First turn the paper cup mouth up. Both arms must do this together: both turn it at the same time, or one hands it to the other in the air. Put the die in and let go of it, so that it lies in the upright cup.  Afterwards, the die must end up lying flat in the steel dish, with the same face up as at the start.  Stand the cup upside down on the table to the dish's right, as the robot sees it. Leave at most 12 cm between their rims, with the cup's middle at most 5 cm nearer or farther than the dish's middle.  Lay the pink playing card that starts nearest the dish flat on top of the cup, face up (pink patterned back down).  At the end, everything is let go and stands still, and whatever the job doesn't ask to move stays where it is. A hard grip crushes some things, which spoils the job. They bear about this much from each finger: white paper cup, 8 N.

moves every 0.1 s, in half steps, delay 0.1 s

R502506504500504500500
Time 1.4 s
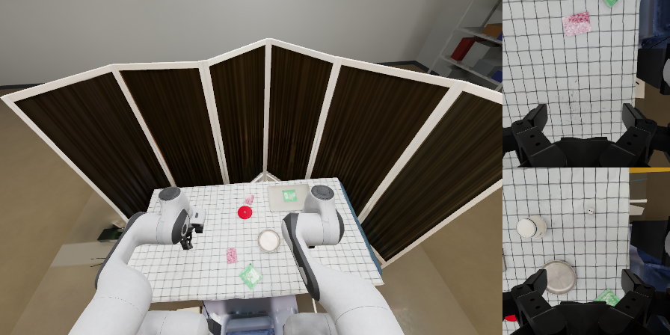C547 R551715342501600502501502400085e549631223 L426717342498600499500499400085e425630225

R501510510500506500500
R505526524500512500500
R506536536500518500500
R509546547500524500500
R509548549500528500500
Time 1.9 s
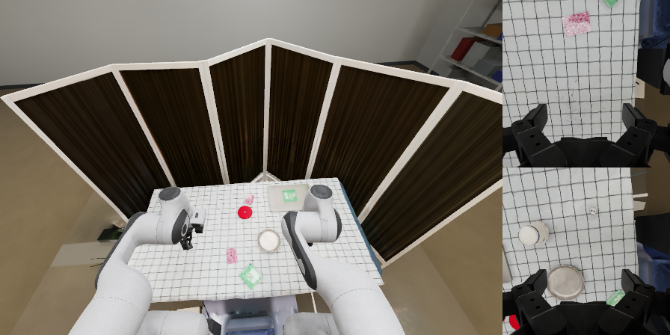C547 R553722348501600502486502401085e548627232 L426717342498600499500499400085e425630225

R511550549498526500500
R509550549498526502500
R509548551500528502500
R509548551500526500500
R509550549500526500500
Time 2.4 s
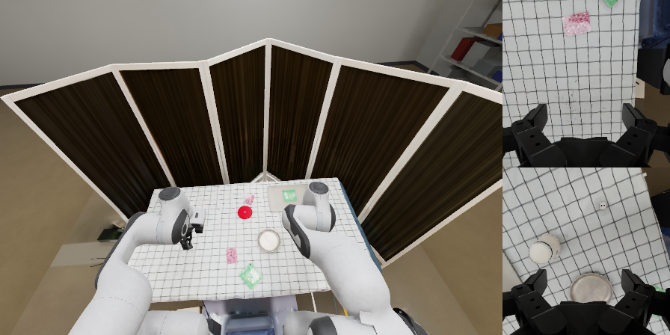C547 R556735361501600501461501408085e548623252 L426717342498600499500499400085e425630225

R511550551500528500500
R511550551500528500500
R509548551500526500500
R509548551500526500500
R511546547500524500500
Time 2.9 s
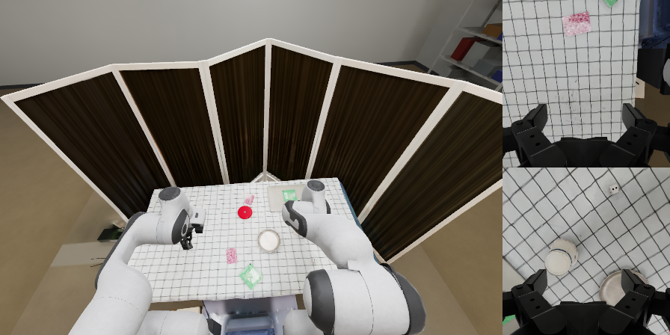C547 R558747372500600501440500420085e550623269 L426717342498600499499499400085e425630225

R508530531498514498500
R505522524500512498500
R503520522500514500500
R505526524500512500500
R505524522500510500500
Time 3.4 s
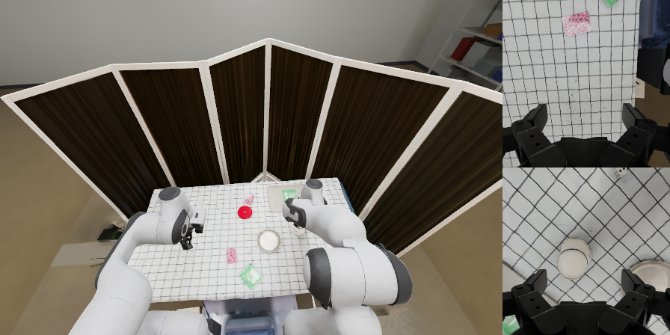C547 R560755379500600500428500430085e552626281 L426717342498600499499499400085e425630225

R503510514
R504506508500504500500
R504510508498506500500
R503514512498506500500
R503514512500506500500
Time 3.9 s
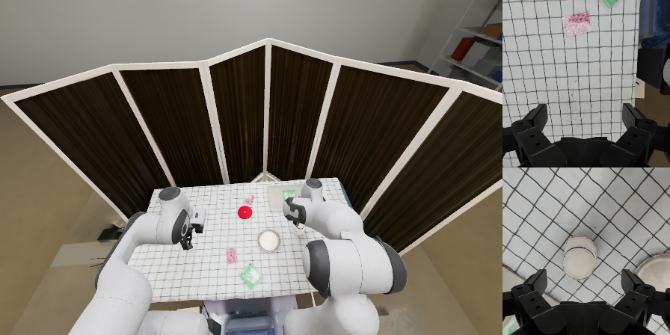C547 R561759383500600500424499435085e553628287 L426717342498600499499499400085e425630225

R503510510500506500500
R502506506
R500506506
R500504504500502498500
R500504502
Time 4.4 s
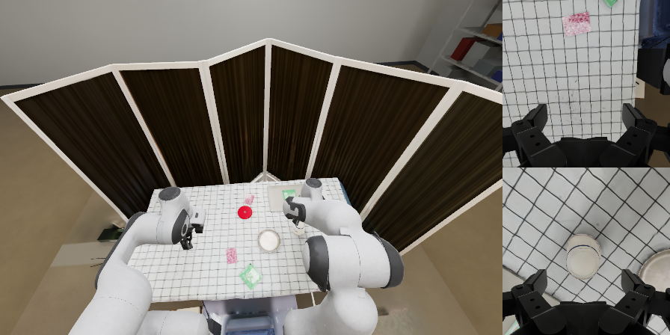C547 R561760384500600500421500438085e554629289 L426717342498600499499499400085e425630225

hold
hold
hold
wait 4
R500508502500500500479
R500514502500500500479
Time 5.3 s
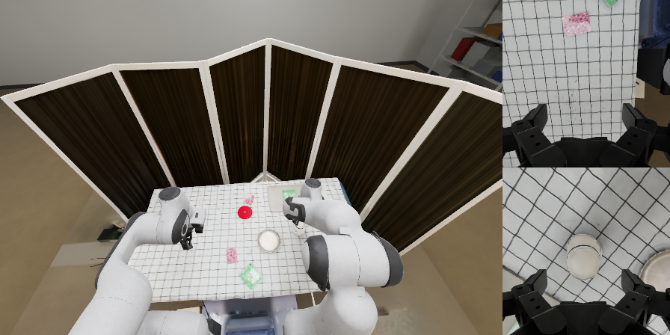C547 R561761385500600500421500438082e554629290 L426717342498600499499499400085e425630225

R500528502500500500482
R500532504500500500492
R500530504
R500522502
R500514500
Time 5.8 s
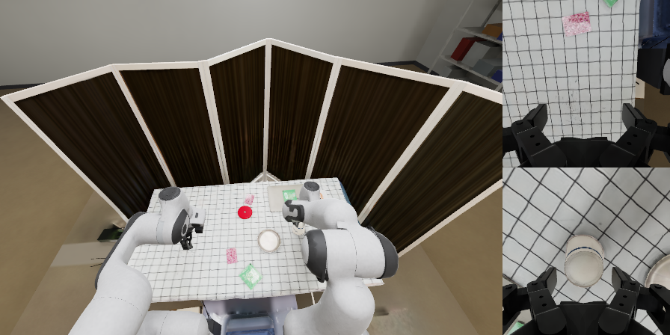C547 R561768385500600500422500438064e555631295 L426717342498600499499499400085e425630225

R500514500
R500514500
R500514500
R500510500
R500508500
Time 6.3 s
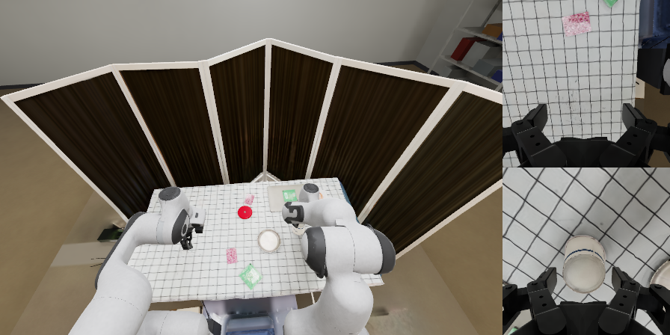C547 R561771385500600500422500438064e555633297 L426717342498600499499499400085e425630225

R500506500
hold
R500500500500500500490
R502500500500500500490
R502500500500500500492
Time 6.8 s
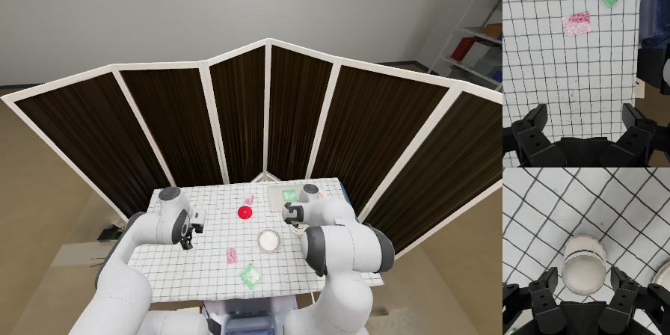C547 R561772386500600500421500438054e555633298 L426717342498600499499499400085e425630225

hold
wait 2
R500502500 L508502500498498498500
R500506500 L514504503496498496500
R500512500 L534510508493494490500
R500516502 L547514511491490483500
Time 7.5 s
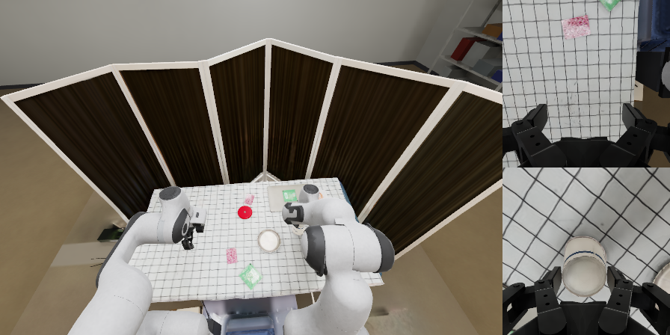C547 R561773385500600500422500438054e555633298 L429718342502600497502497400085e424629228

R500516502 L561518514487490479500
R500514500 L565518514485488477500
R500514500 L567518516485488477500
R500514500 L567518516487488477500
R500512500 L567518514487488477500
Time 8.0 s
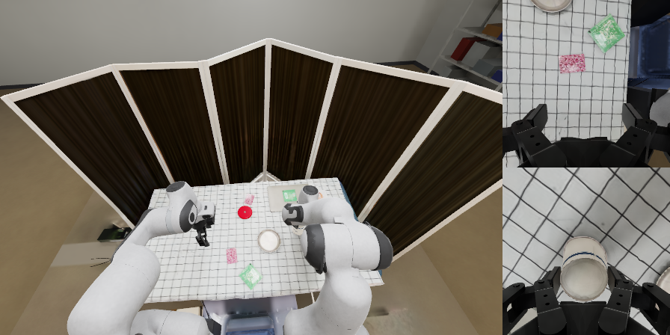C547 R561775386500600500422500438054e555634300 L446723345523596486511483402085e423625241

R500510500 L567520516485488477500
R500498500 L567520518485486477500
R500486500 L567520518487486477500
R498468496496504498500 L567518516487488477500
R495454490490506497500 L567518516485488477500
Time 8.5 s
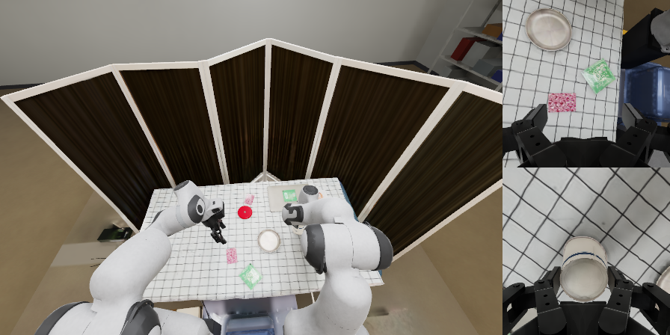C547 R561773386500600499421500439054e555634299 L464729349545587478517468407085e424623255

R487456485482510493500 L567520520485488477500
R483468483477514491500 L567520518487488477500
R481476479473516488500 L567518516487488477500
R481474481471516488500 L567518516487488477500
R481474479471516488500 L567520516487488477500
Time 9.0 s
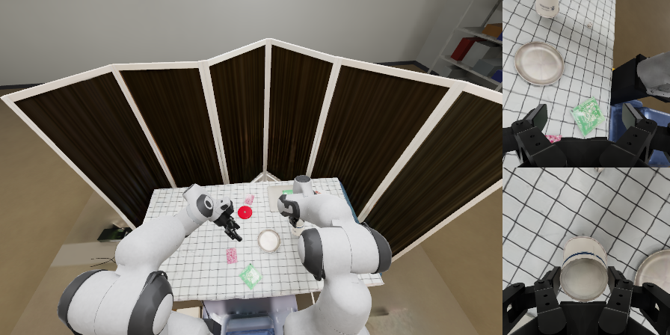C547 R557764380507597477414495450054e552633298 L481734352564572474519452415085e426623269

R479476481471518488500 L567520516487488477500
R479476481473518488500 L567518516487488477500
R481476481473518488500 L567518518487488477500
R481474481471516490500 L567520518487488477500
R479474481471516490500 L569520516485488477500
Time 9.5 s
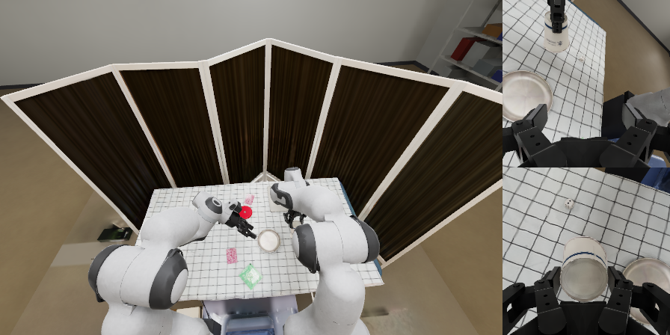C547 R551757374511587451406493466054e549637304 L499739356580554474517438424085e431627283

R477474483471518490500 L569518516485488477500
R475472481471518490500 L567518518487486477500
R477472481471518490500 L565518518487486477500
R479474483475516491500 L563518516489488477500
R487484489484510495500 L539512512493494486500
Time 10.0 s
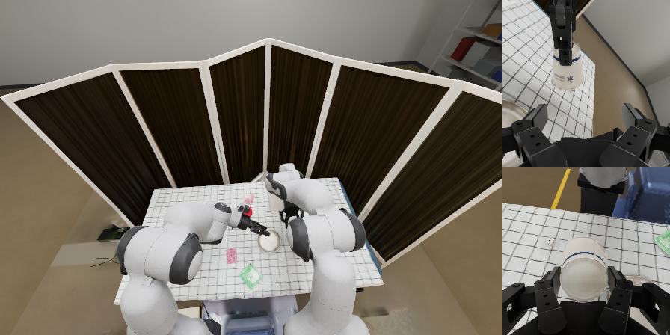C547 R546751369509570429402496483054e548644313 L516743360592532479511425435085e436632296

R488488491488508495500 L531510510495494490500
R489486489486510495500 L531504510493492488500
R486486491484508495500 L538512508493492488500
R490490497490506497500 L530514508495496490500
R492492496492504498500 L522504509496496492500
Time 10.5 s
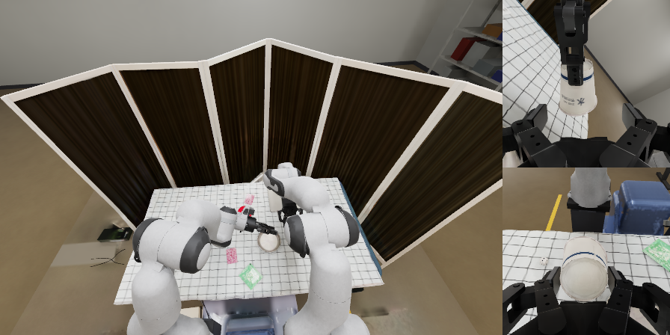C547 R543748367507561421401499490054e547648317 L524746362596522483507421440085e439637303

R494492496494504498500 L518502507496496494500
R494494498 L516506503498496496500
R494496498496504500500 L516506503498498496500
R494494496496504500500 L516504505496498494500
R496496498 L512504505
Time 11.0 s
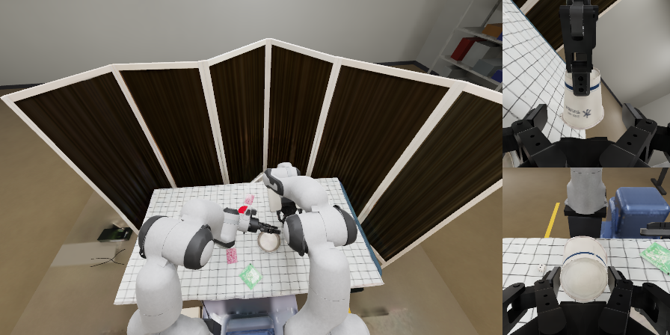C547 R542747366506558419400500493054e546649318 L528747363597517485505419442085e441639306

R496498500 L508504502
R496496498 L508502502498498498500
R498496498 L506500502
R498496498 L504502500
hold
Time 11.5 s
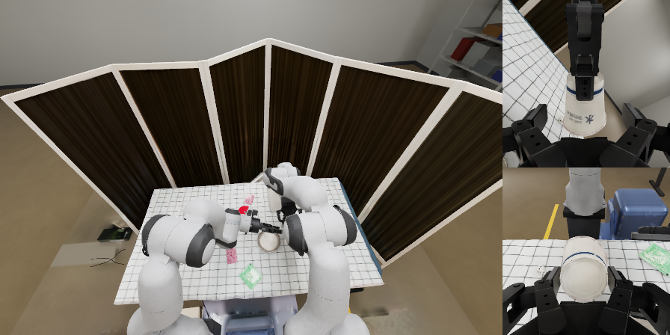C547 R542747365506558419400500493054e546649318 L530747363598515485504418443085e441640308

hold
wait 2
L508502500
L514504499
L534506496
L548508493
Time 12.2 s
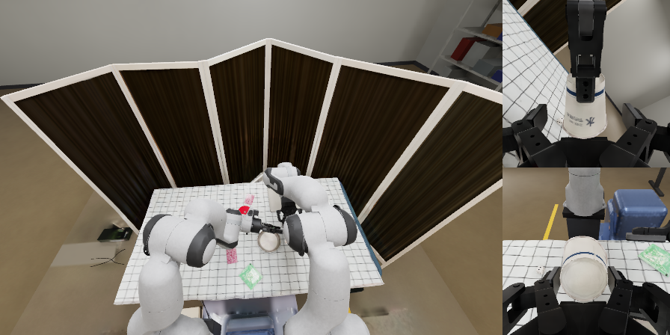C547 R542747365506558418400500493054e546649318 L532747363598515485504418443085e442641308

L556510493
L552512495
L536508498502498500479
L526506498502500500479
L512502499500500500483
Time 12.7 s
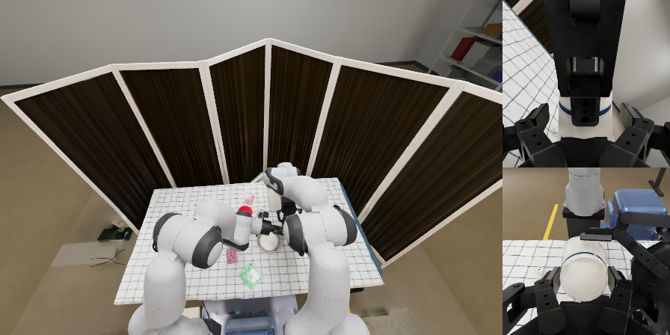C547 R542746365506558418400500493054e546649318 L545749361598515485504418443071e447643309

L506502502500500500492
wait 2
R500500502
R500498504
R500496508
R499494510
R499492512
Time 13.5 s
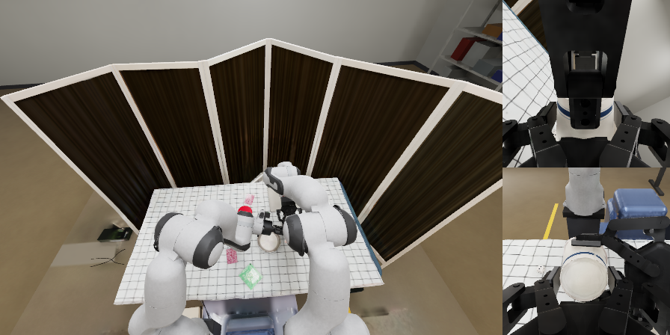C547 R542746366506558419400500493054e546649318 L545749361598515485504418443064e447644309

R499494512
R499492514
R499492512
R499486522
R496480530 L498504496
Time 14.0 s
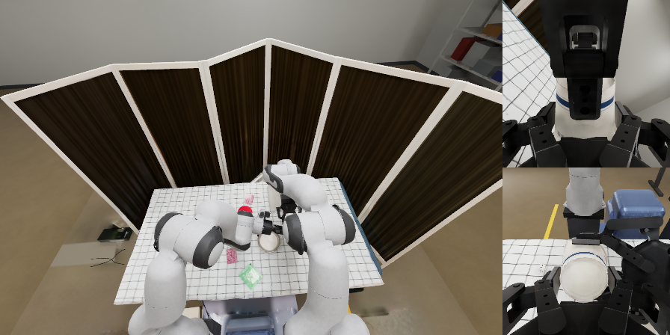C547 R542744369506558418400500493054e546651320 L546749362598515486504418443064e447644310

R502474542502502500510 L494506492496502502500
R507470545504502498510 L492506492494502502500
R524484527508504498508 L481494511486500499500
R533500514512504499500 L471492514478500499500
R546512495518506499500 L457496512470502498500
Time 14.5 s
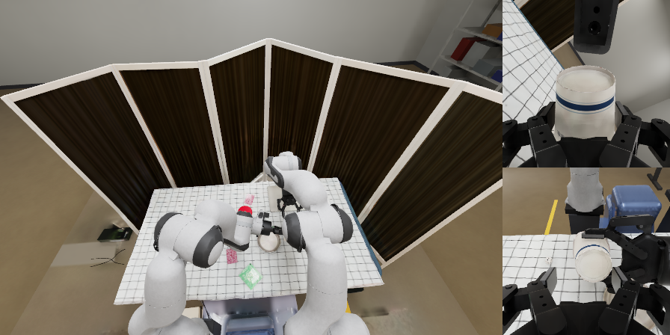C547 R545739378504563422400501496064e547652320 L542750361598514484505412452064e446644311

R551518483520506497500 L455496511464502500500
R551522477522504497500 L453494513462502500500
R549524479522504499500 L453494515462502500500
R547524483522506499500 L453496513464502500500
R551522481520506497500 L453496513464502500500
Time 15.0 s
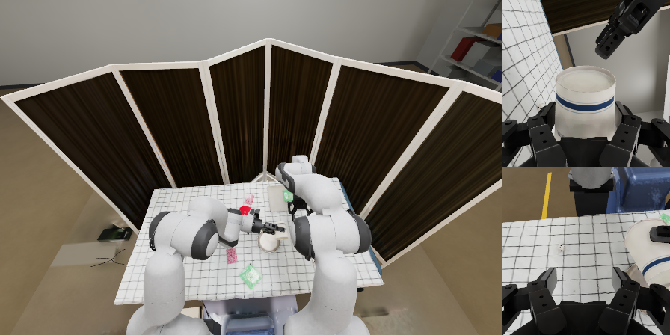C547 R559744374500577436400503503064e551641309 L530750363597508479505401486064e441646315

R549522481520504497500 L455494513462502498500
R549522481522504497500 L457494514462502498500
R543524478522506497478 L463496514464502500500
R541526476522506497478 L471494514464504500500
R526534469520504497482 L483494515464504500500
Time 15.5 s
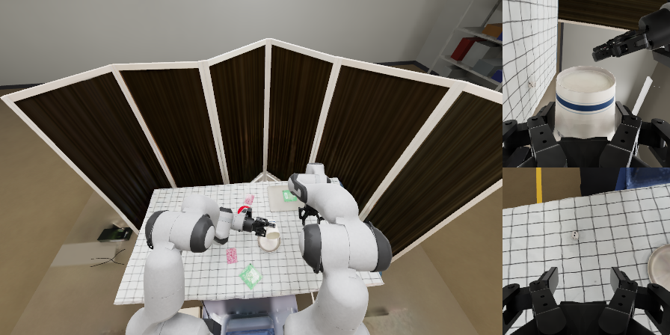C547 R571750369499588453401504509051e554632297 L520750366597500476505403522064e437650319

R516538463520504497491 L489498517462502500500
R507540456520504499500 L491496518462502500500
R507540456520506497500 L491494518464502500500
R505542456520506497500 L491494520464502500500
R503544456520504497500 L491496516464502500500
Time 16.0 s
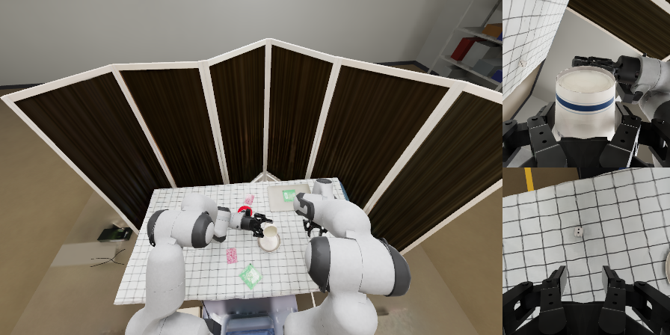C547 R573759359498595468401503515042e555627286 L518750369597492475507415552064e435654323

R503542456520504497500 L491494518462502498500
R505540456520506497500 L491494518462500500500
R505540456520506497500 L491494520464500500500
R505542456520504497500 L491494518464500500500
R503524474512502499500 L495494514480500499500
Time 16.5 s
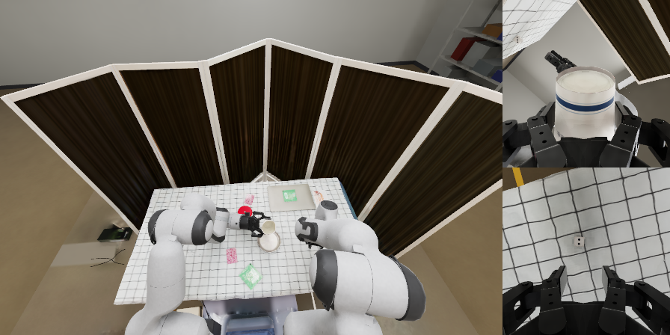C547 R574770347499599486402502521042e555625276 L516750372596485478508439579064e433658326

R503520480510502499500 L495496512482500499500
R505518482510502499500 L495494512476502499500
R502526472512504499500 L493496514476500499500
R501520476510502499500 L491498516476500499500
R503512490508502498500 L493494514476500499500
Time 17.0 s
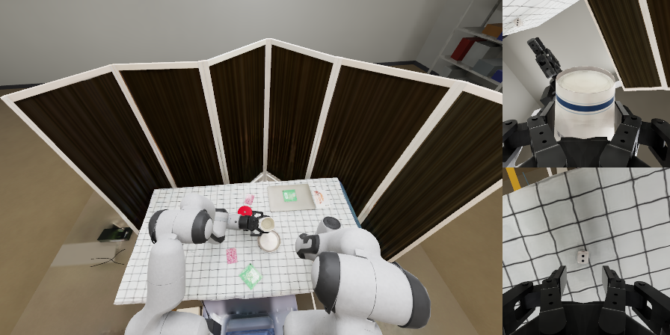C547 R574777340500600497403501524042e555624274 L515750374596480482509460591064e432661328

R503510490506502500500 L495492514480500499500
R500510492 L495494510488500499500
R500504498 L493494512478500499500
L491496516466502500500
L489496517466500500500
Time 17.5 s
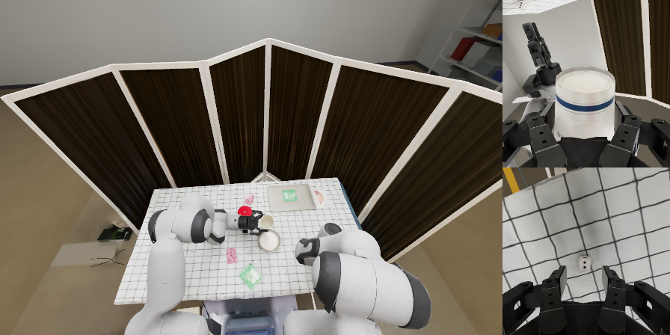C547 R575778339500600500403500525042e556624274 L514750376596477486510482598064e431662329

L491494518468500500500
L495492514478500499500
L495496510486500499500
L496496508494500500500
L498496506
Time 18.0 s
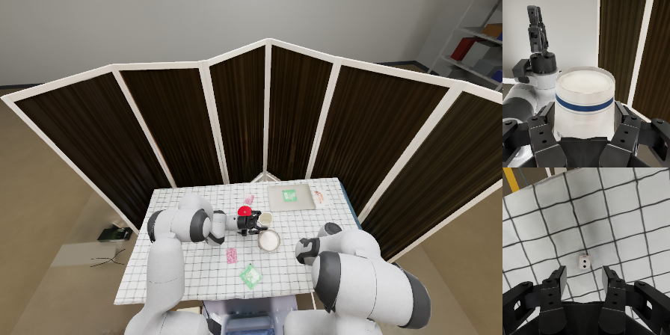C547 R575778339500600499403500525042e556624275 L513750378596475489511501599064e430663329

L498494504
L498496504
L498496504
L498496502
hold
hold
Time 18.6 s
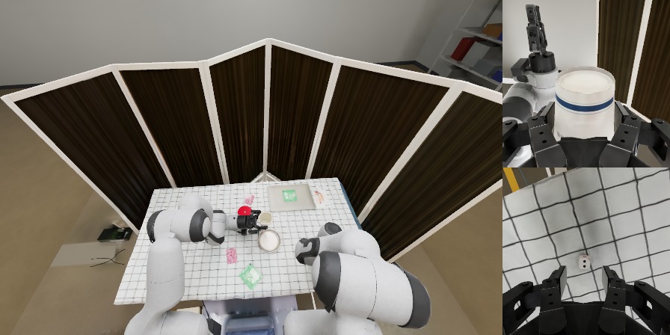C547 R575778339500600499403500525042e556624275 L513749379596475490511500599064e429663329

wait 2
R500506500
R500512500
R500522500
R500526500
R498522502
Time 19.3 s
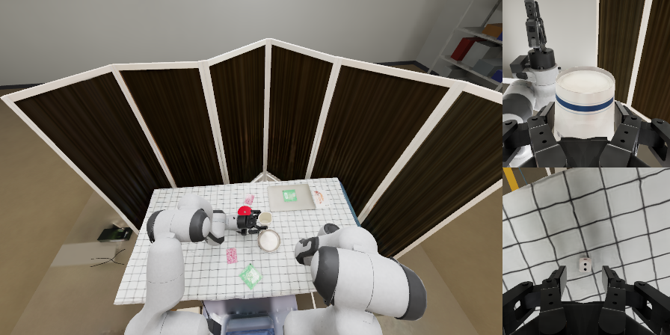C547 R575782338500600499403500525042e556625279 L513749379596475490511500599064e429662329

R498514504
R498510502
R500512500502502500500
R500514500
R500516500
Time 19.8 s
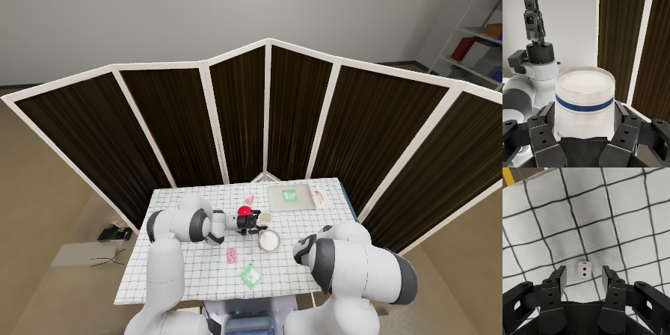C547 R575786338500600499403500526042e556627284 L513749379596475490511500599064e429662329

R500508500
R502502502
R502498502
R500500500500500500464
R500500498500500500464
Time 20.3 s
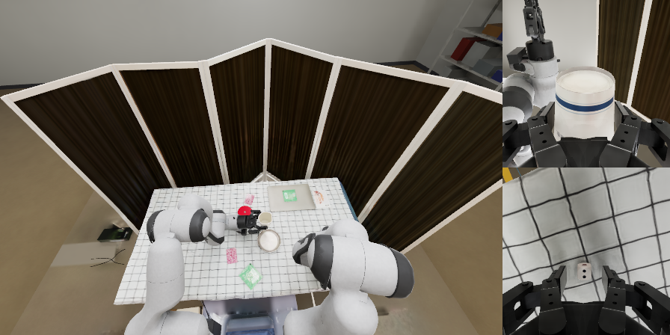C547 R575787339500600500403500526040e557628287 L513749379596475489511500599064e429662329

R500500500500500500467
R500500500500500500477
R500500500500500500487
R500500500500500500491
R500500500500500500491
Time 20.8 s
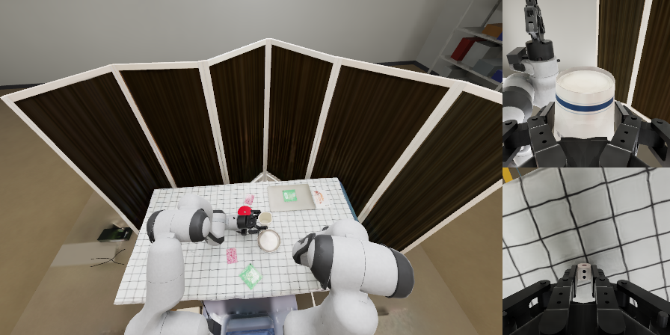C547 R575787339500600499403500526016e556627285 L513749379596475490511500599064e429662329

R498492500500500500491
R498484502
R485458509500496500490
R473438514500492500490
R457418522500488500490
R450410525500486500490
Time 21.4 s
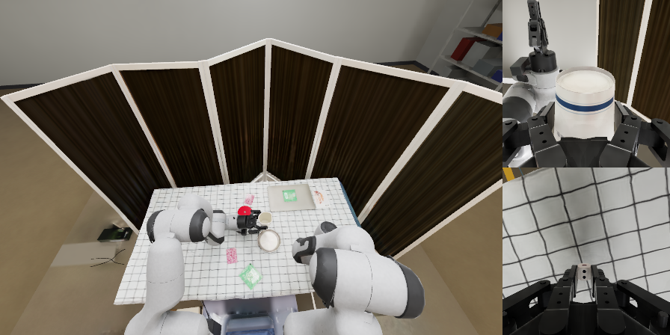C547 R570777342500600500402500521016e555625276 L513749379596475490511500599064e429662329

R446408531498486500490
R444408533498486500490
R444410533498486498490
R444410531500486500490
R444410531498484500490
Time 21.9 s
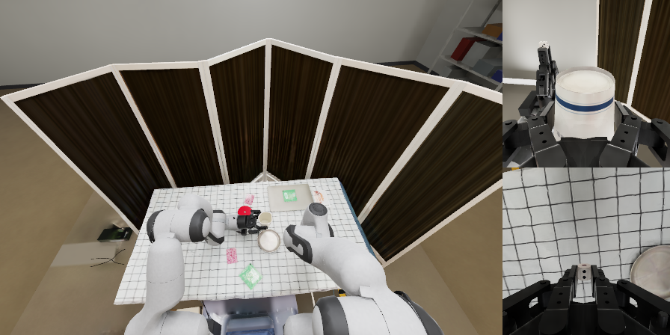C547 R556753350500600500400500507016e552623255 L513749379596475490511500599064e429662329

R446408533498484500490
R446420533498486500490
R446432533500488500490
R448460531500490500490
R446478533498492498490
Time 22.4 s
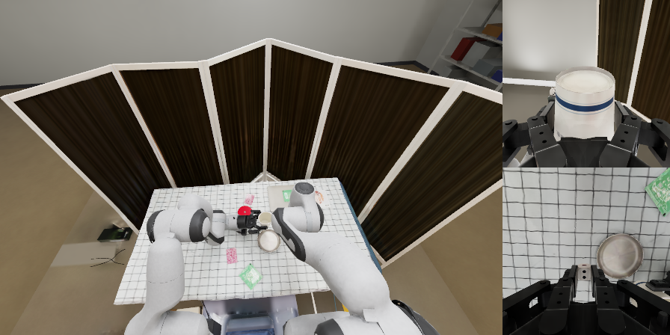C547 R541732359499600501400499493016e551623250 L513749379596475490511500599064e429662329

R444496535498494498490
R444500539500494500490
R444500539500494500490
R444502539500494500490
R444502537500494498490
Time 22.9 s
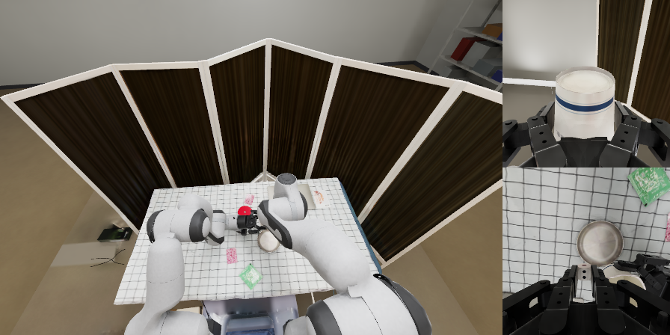C547 R523731369500600500401499484016e548623261 L513749379596475490511500599064e429662329

R454502531500494498490
R471500522
R477500519500498500490
R479500515
R479500515500498498490
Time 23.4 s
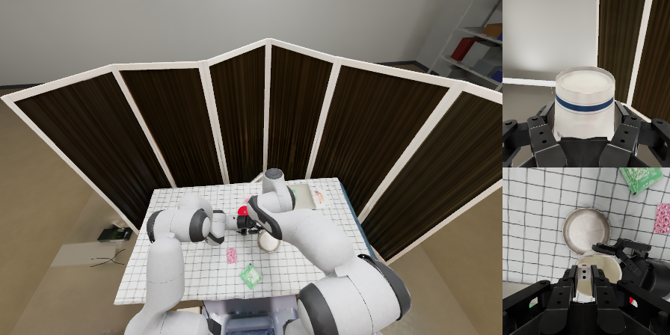C547 R514731375499600500402499480016e546623269 L513749379596475490511500599064e429662329

R483500511
R489498509500498498490
R496498506
R496500508
R492502508
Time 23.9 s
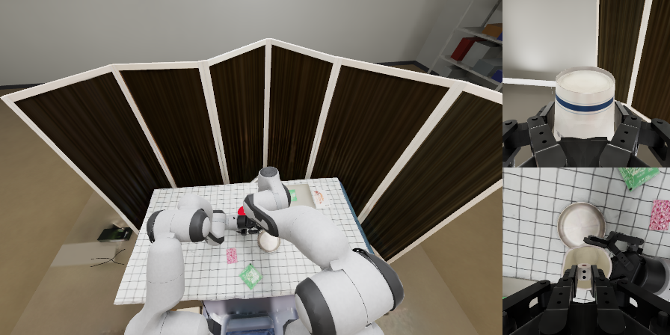C547 R511731377500600500402500479016e545624272 L513749379596475490511500599064e429662329

R487500509
R492500508500498498490
R500498504
hold
hold
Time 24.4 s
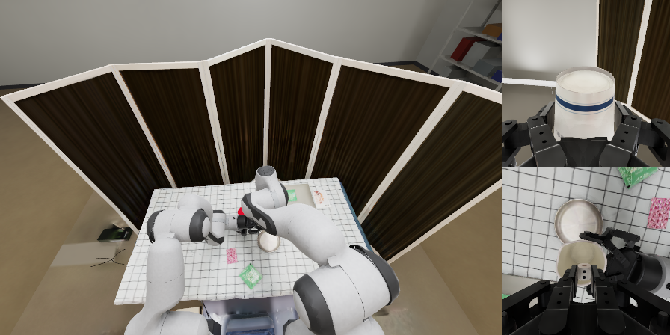C547 R509731379500600500402500478016e544624273 L513749379596475489511500599064e429662329

hold
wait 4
R500508500
R500514500
R502532500
R502540502
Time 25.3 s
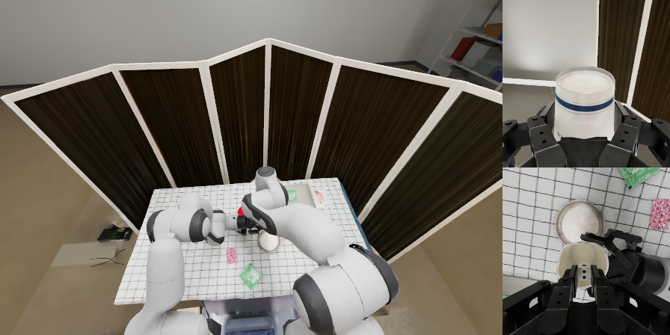C547 R509734378501600500402500478016e544624274 L513749379596475489511500599064e429662329

R502532502
R500522504
R498516502
R500522500
R500520502
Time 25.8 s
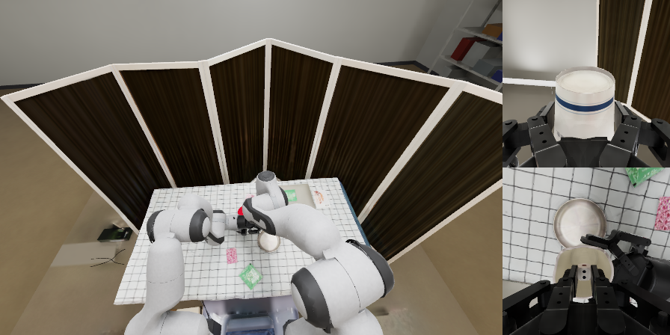C547 R509741378501600500402500478016e543625277 L513749379596475489511500599064e429662329

R500516502
R500514502
R500516502
R500512502
R500506502
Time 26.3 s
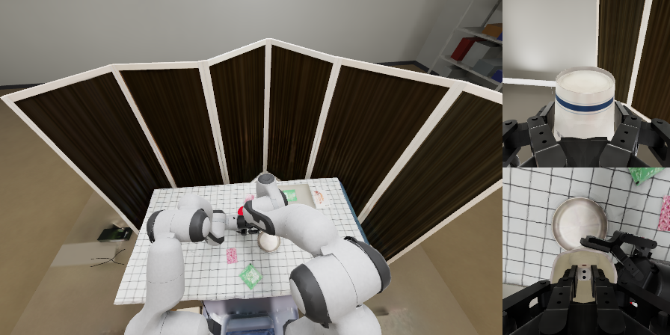C547 R509744378500600500402500478016e543625279 L513749379596475489511500599064e429662329

R500502502
R500504502500500500514
R500504500500500500507
R500504500500500502507
hold
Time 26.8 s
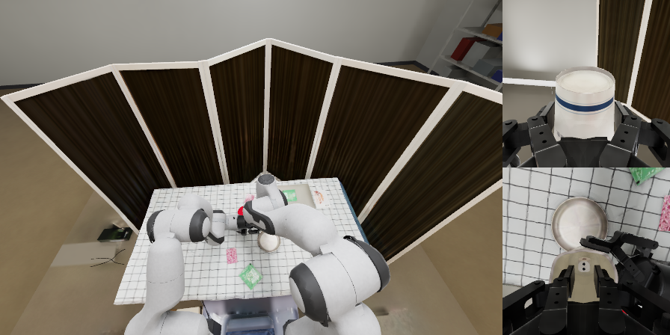C547 R509745378500600500402500478022e543626279 L513749379596475490511500599064e429662329

hold
hold
hold
R498488500
R498476500
R504450498
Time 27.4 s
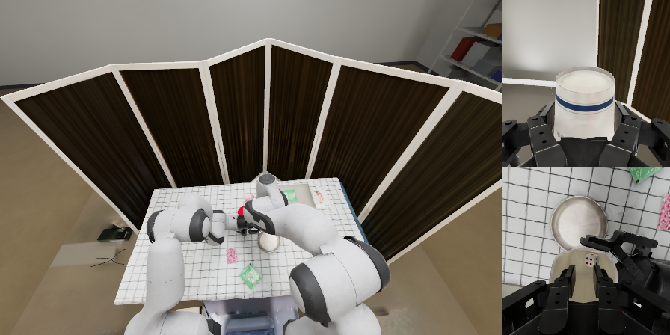C547 R509743379500600500402500478022e544625278 L513749379596475490511500599064e429662329

R508434496
R526438494 L500502502504500500500
R539452490498496500500 L502506502506502502500
R557482487 L502512504516504505500
R563496486500494500500 L504518506526506507500
